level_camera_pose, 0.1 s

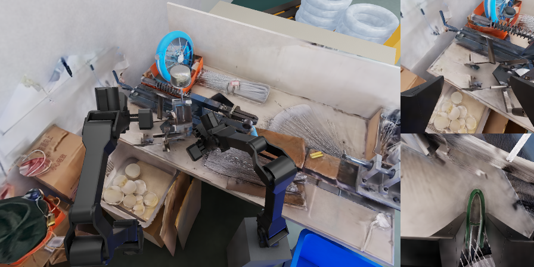R 20 877 534, -29 87 40, 80 -1 60, 20. L -238 632 496, -4 68 74, 100 1 4, 86. Camera 891, 1 83 56, 100 -1 0
R505719384471587540580499560020 L441658374496568574600501504086

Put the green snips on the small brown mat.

R505717383470587540580500560014
